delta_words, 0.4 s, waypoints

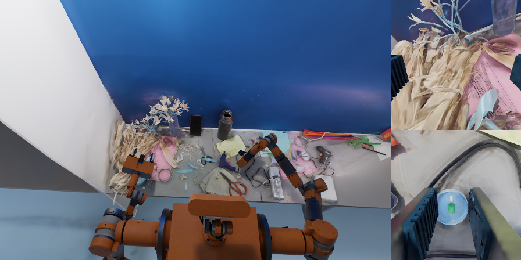R 287 1244 574, -22 97 11, 69 8 72, 24. L -317 1131 575, 5 36 93, 93 33 -17, 88. Camera 1273, -1 84 55, 100 1 0

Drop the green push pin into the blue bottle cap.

R left 1 up 5 near 7 ccw 1 tipright 1 open 11 L right 1 down 3 near 1 tipaway 0
